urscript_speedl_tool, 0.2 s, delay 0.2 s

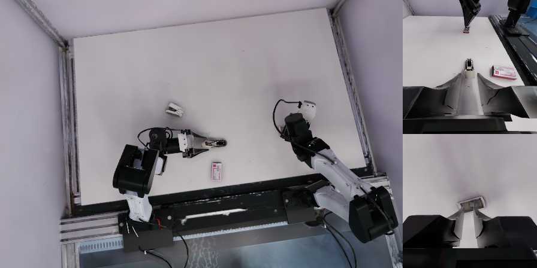R 341 1115 253, 14 77 63, 97 2 -24, 22. L 14 1116 194, 99 10 14, 14 -2 -99, 37. Camera 1163, 0 98 20, 100 0 0

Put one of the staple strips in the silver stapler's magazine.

speedl(in_tool([0.000, 0.001, 0.003, -0.03, -0.01, 0.00]), a=5) # right
rq_move(198) # right
speedl(in_tool([0.000, 0.000, 0.000, 0.00, 0.00, 0.00]), a=5) # left
rq_move(152) # left
